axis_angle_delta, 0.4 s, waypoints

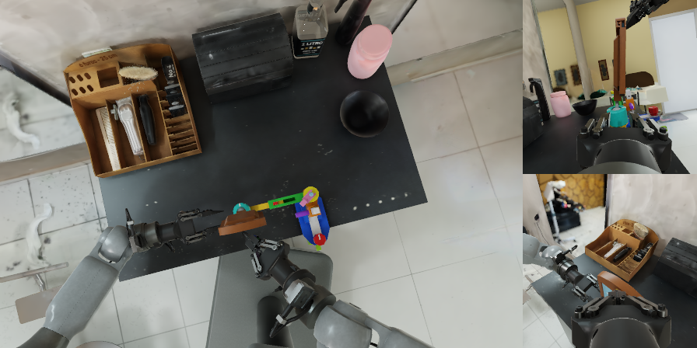R 382 142 298, 42 66 -62, 88 -46 11, 3. L 406 217 123, 38 -92 -1, -91 -37 -18, 37. Camera 421 114 1150, 12 1 -99, 14 -99 1

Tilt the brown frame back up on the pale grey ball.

right position: -0.1 0.0 0.2; rotation: 0.24 -0.88 -0.42 0.3; gripper: 0.3
left position: 0.0 0.0 0.0; rotation: -0.49 0.45 -0.74 0.2; gripper: 3.7
